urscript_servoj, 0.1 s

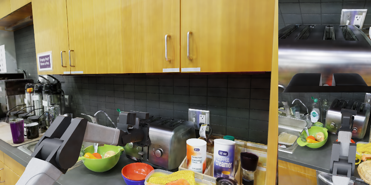R joints 9 142 118 11 8 2, 697 92 141, 97 3 -22, 3 -100 0, 0. Camera 0 -399 477, 78 61 -11, 61 -79 -3
servoj([0.1615, 2.4790, 2.0582, 0.1930, 0.1310, 0.0303])
rq_move(255)

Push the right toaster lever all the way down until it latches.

servoj([0.1645, 2.5088, 2.0351, 0.1916, 0.1227, 0.0298])
